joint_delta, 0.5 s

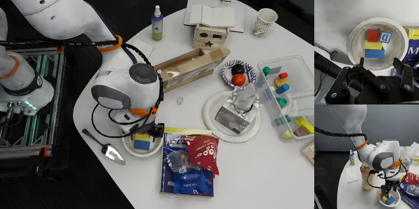R joints 6 16 -29 -141 -9 156 85, 432 -219 86, -6 -17 -98, 99 -15 -3, 74. Camera 468 -476 909, 3 43 -90, 100 -6 0

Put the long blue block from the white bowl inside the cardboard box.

R482497515493520509471499
